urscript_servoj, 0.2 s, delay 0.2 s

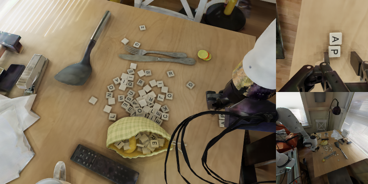R joints 22 17 -17 -153 23 169 74, 406 -6 19, 1 -1 -100, 100 -1 1, 40. Camera 620 214 539, 4 -45 -89, -100 -7 -1
servoj([0.3754, 0.2948, -0.2992, -2.6712, 0.3957, 2.9478, 1.2977])
rq_move(141)

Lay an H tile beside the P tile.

servoj([0.3895, 0.2610, -0.4565, -2.5703, 0.3367, 2.7931, 1.4396])
rq_move(140)
